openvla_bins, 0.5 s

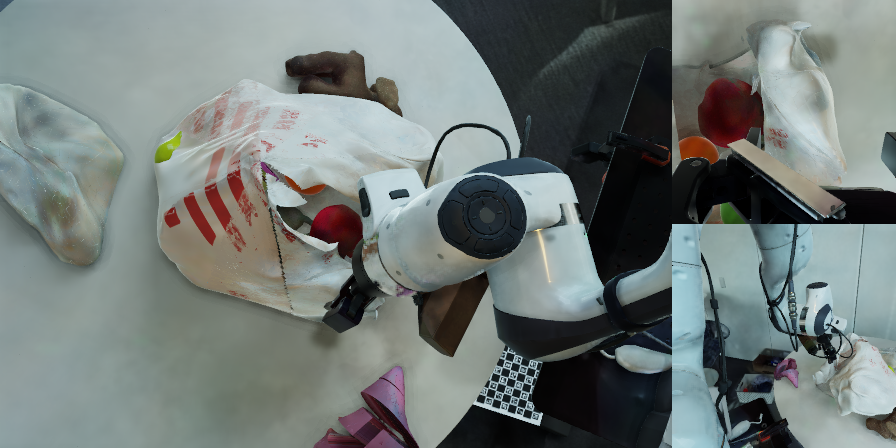R 18 71 848, -29 22 93, -50 79 -35, 88. Camera 1045, 0 -18 -98

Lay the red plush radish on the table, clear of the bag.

118 105 147 134 140 100 254
